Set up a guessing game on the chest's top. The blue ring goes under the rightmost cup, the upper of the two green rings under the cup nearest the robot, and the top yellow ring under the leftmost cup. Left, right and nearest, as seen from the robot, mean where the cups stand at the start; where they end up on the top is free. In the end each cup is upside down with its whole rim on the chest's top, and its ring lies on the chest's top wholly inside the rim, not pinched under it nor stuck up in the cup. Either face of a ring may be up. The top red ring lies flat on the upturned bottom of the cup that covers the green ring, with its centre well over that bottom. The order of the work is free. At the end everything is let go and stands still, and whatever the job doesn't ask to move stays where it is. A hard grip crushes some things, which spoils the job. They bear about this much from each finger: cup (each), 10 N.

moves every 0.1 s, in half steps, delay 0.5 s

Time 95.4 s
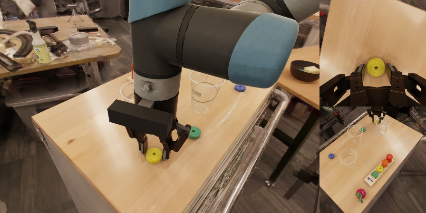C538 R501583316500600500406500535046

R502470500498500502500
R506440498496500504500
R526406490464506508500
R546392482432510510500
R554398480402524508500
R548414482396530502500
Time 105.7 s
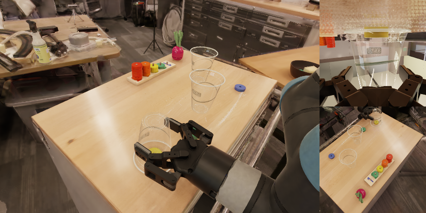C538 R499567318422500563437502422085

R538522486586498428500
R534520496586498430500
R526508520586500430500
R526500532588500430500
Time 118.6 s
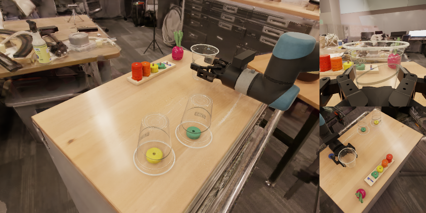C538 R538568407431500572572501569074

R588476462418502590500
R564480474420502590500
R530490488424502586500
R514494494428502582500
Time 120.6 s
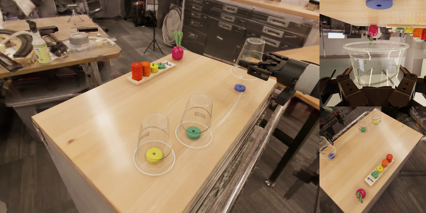C538 R571558393433500574426504433074

R500510500
R500520500
R500542500
R500554500
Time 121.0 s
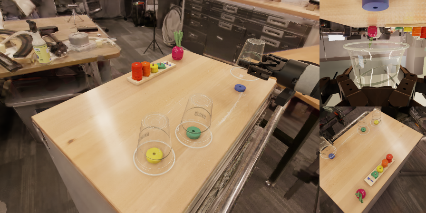C538 R571558393433500574426501433074

R500560498
R500554498
R500538498
R500528498
R500512500
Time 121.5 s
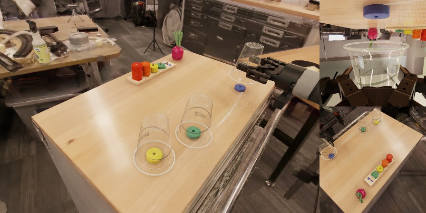C538 R571563393433500574426502433074

R500506500
R500500500500500500511
R500500500500500500511
R500500500500500500510
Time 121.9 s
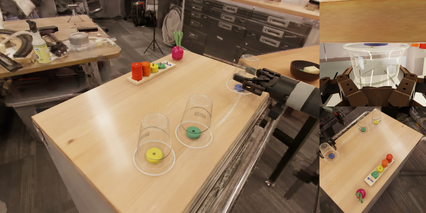C538 R571571393433500574426501433074

hold
hold
hold
R504472494
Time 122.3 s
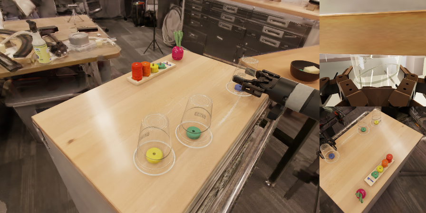C538 R571573393433500574426501433080

R508446490
R508402482
R504380478
R474368476
R446374478
R400412486
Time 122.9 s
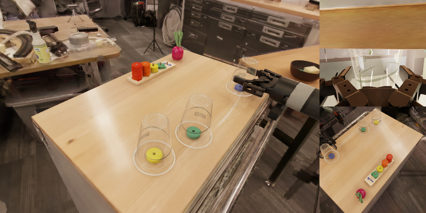C538 R572570393433500574426501433085

R376444491
R354484497496480504500
R352498501490460510500
R354508503474432520500
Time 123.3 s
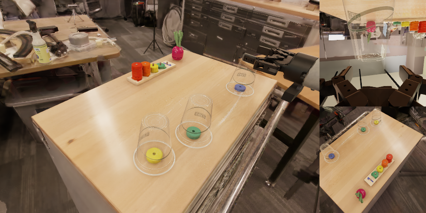C538 R570550389433500574426501433085

R358510503462418524500
R374506503450406522470
R386504503446402516470
R400502504444400506473
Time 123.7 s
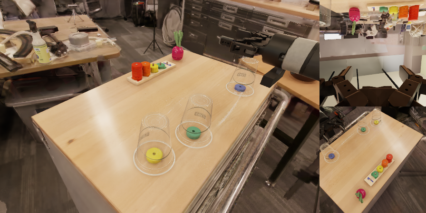C538 R548540388428500570430499428085

R408502504446400498487
R420504506460396486500
R426506506474394482500
R434514508510398474500
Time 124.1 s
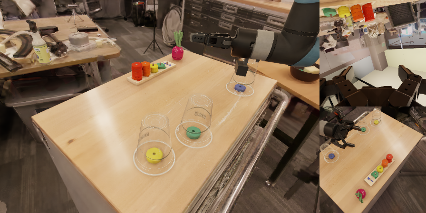C538 R523541389403500525476472407075

R440516510538402476500
R448524512568416472500
R452528514580424474500
R458530516592444472500
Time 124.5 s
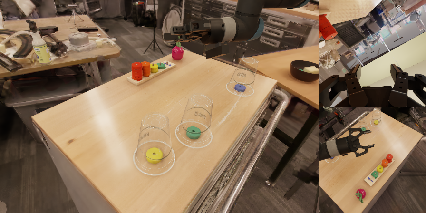C538 R507541390408501461532445423055

R458532520598452472500
R462532520604470470500
R460530522608478470500
R466532522606494464500
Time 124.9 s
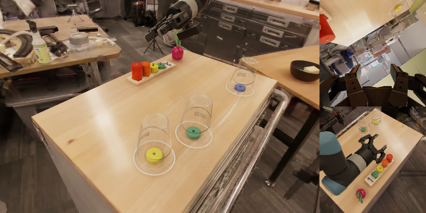C538 R497544392447531421564454439055

R466536522600502460500
R476538514566508468500
R484540506534506480500
R494524502508502494500
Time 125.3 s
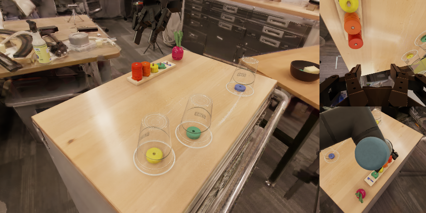C538 R490551396478582447576480438055

R496512500
hold
hold
hold
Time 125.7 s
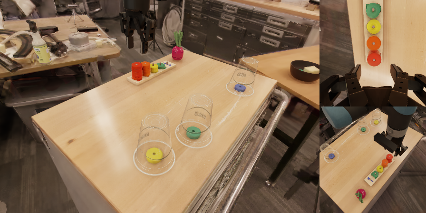C538 R485558399498600497573499432055

R502508502
R506516504
R506522502
R504524500
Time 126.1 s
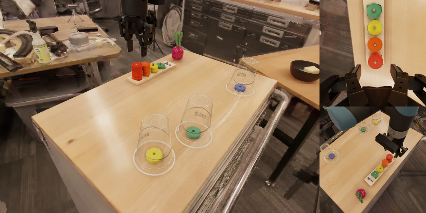C538 R484560399500600499573500432055

R498530498
R496534498
R496538498
R498540498
R500528498500500500460
R500516498500500500460
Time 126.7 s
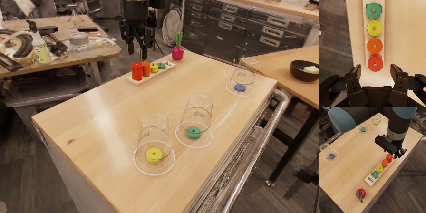C538 R485563400500600500573500432055

R500506498500500498460
R500504498500500498462
R500504498500500500467
R500504498500500500467
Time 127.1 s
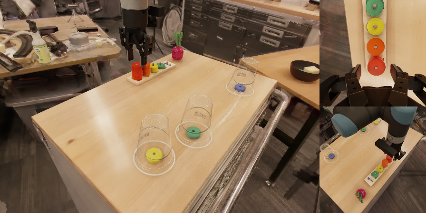C538 R484569400500600500573500432054

R500504498498500500467
hold
hold
hold
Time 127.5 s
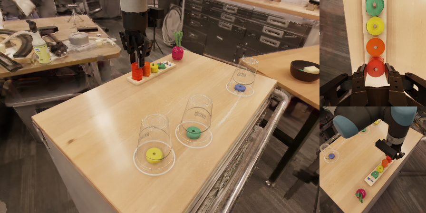C538 R484570399500600500573500432034

hold
R502480500
R502456500
R504436494
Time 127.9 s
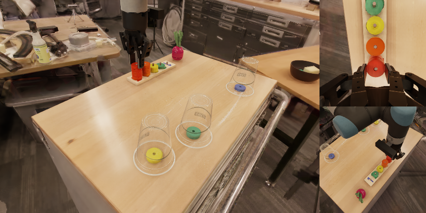C538 R484570399500600500573500432034

R508430488
R530440450
R550452416
R565464386
R567464384
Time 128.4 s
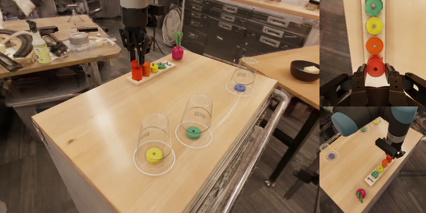C538 R484566399500600499573499432034

R567466382
R569466382
R569462384
R571460384
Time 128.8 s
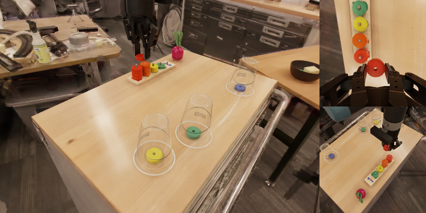C538 R491558389501600499573499432034

R573466386
R575474386
R575488388
R570496392
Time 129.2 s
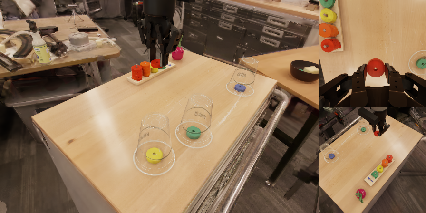C538 R503553367501600499573499432034

R548512426
R526522458
R508516488
R502506494
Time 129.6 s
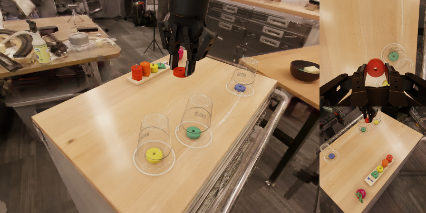C538 R517548347501600499573499432034

R500496500
hold
hold
R498496500
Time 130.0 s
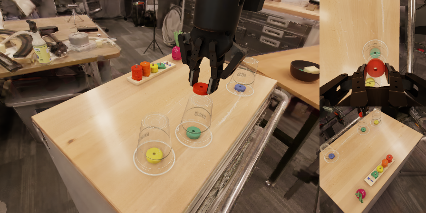C538 R525551334501600499573499432034

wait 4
R500508500
R500518500
R500524500
R500522500
R500514500
R502508500
R502504498500500498522
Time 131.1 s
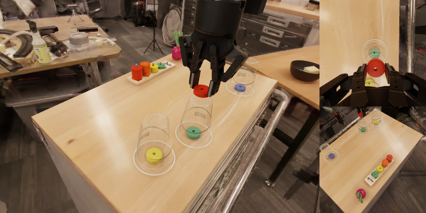C538 R525552334500600500573500432034

R502504498500500498522
R502504498500500500522
R502504500500500500515
hold
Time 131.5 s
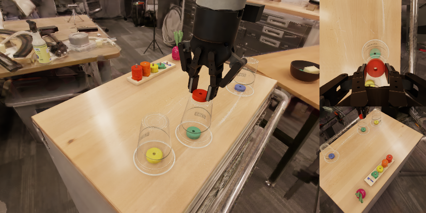C538 R525554334500600500573500432034

hold
hold
hold
R500482500
